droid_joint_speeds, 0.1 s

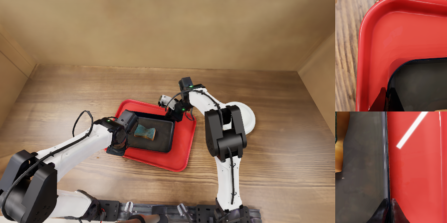R joints 17 131 97 -48 -36 -56, 408 -18 39, -8 60 -79, 96 -17 -22, 4. L joints -25 89 51 -50 -16 -107, 250 183 61, 13 22 -97, 99 -13 11, 3. Camera 20 -43 797, 49 3 -87, 4 -100 -1

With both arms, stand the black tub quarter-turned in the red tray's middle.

[-0.02, 0.12, -0.04, 0.12, 0.01, -0.09, 1.00, -0.09, 0.18, -0.11, 0.21, -0.02, -0.17, 1.00]
